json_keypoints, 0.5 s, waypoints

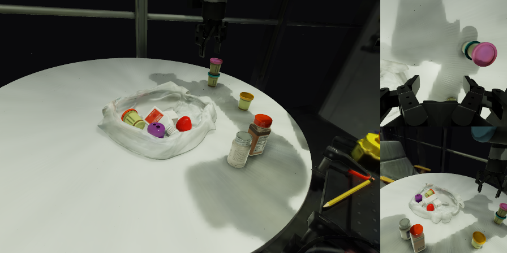R 682 -238 165, -6 -5 -100, -18 -98 6, 68. Camera 299 457 383, 42 -70 -57, -80 -58 12
{"arm": {"points": [689.0, -231.9, 284.2, 690.1, -194.6, 162.0, 674.0, -280.6, 167.1]}}

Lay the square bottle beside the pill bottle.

{"arm": {"points": [669.6, 15.2, 240.9, 664.7, 19.0, 113.3, 647.6, -62.3, 141.7]}}
